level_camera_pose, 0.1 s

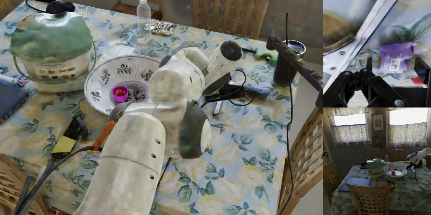R 166 957 1008, -10 88 47, -98 1 -22, 67. Camera 966, 0 73 69, 100 1 0
R541739502490588547402501478067

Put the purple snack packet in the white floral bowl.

R542739502489587548403500477063
